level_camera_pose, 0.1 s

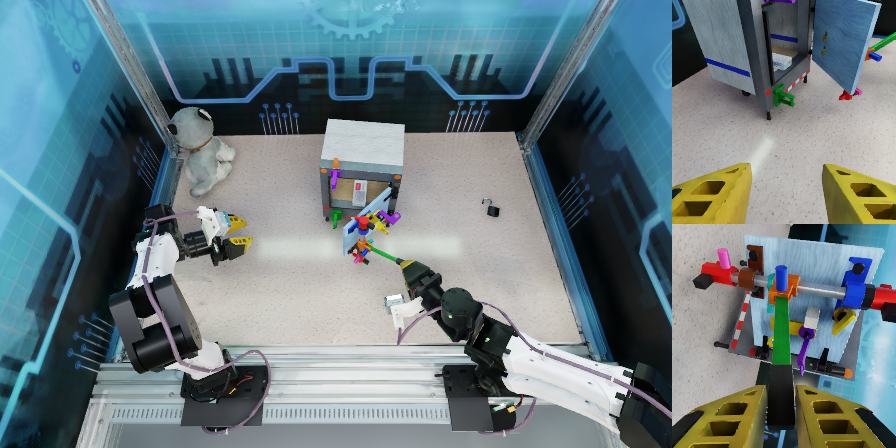R 149 819 372, -49 22 84, -22 -97 13, 13. L -225 802 456, 86 29 43, 44 4 -90, 39. Camera 984, -1 86 51, 100 1 0
R537705343451522584478403513013 L444701364586529543544504410039

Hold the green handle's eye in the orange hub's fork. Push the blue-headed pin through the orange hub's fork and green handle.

R537705342456523587479403515000 L444698364588521542543500410040
